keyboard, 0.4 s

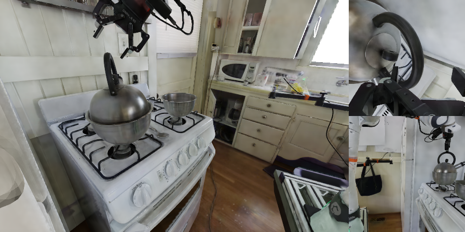R -188 2 451, -62 78 -12, -76 -63 -17, 76. Camera 331, 2 43 90, 100 -4 0

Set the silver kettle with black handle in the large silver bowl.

> d25 r41 w4 z11
